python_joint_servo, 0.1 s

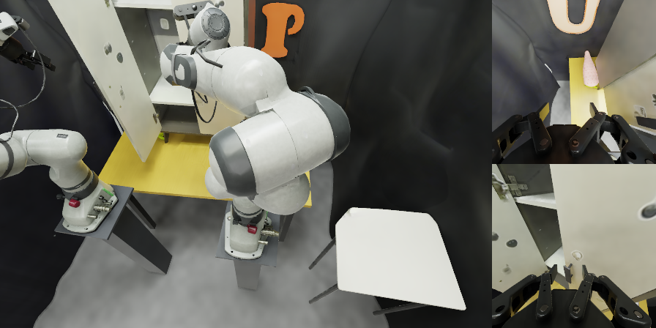R joints 28 -42 5 -156 17 171 -15, 434 -65 671, 72 45 -53, 53 -85 0, 58. L joints 11 -51 25 -152 6 128 27, 347 541 585, 48 -2 -88, -1 -100 2, 88. Camera -384 -383 1105, 59 9 -80, 15 -99 0
right.servo_j([0.494, -0.740, 0.095, -2.731, 0.301, 2.985, -0.257])
right.gripper.move(0.058)
left.servo_j([0.186, -0.893, 0.429, -2.648, 0.107, 2.231, 0.469])
left.gripper.move(0.088)

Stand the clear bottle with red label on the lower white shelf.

right.servo_j([0.430, -0.720, 0.173, -2.738, 0.364, 3.000, -0.257])
right.gripper.move(0.057)
